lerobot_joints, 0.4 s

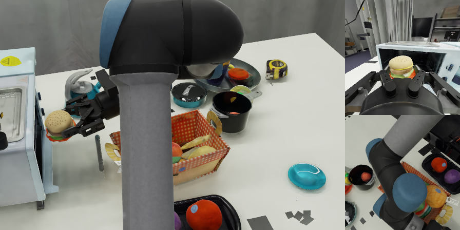R joints -194 -52 92 -64 -25 -158, 580 221 151, -16 97 -17, 99 16 -1, 70. Camera -411 234 915, 76 -24 -61, -30 -95 0
{"j1.pos": -194.2, "j2.pos": -51.6, "j3.pos": 91.7, "j4.pos": -63.9, "j5.pos": -25.4, "j6.pos": -157.9, "grip.pos": 82}

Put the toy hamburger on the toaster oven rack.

{"j1.pos": -192.3, "j2.pos": -51.4, "j3.pos": 91.9, "j4.pos": -66.1, "j5.pos": -23.7, "j6.pos": -156.0, "grip.pos": 35}
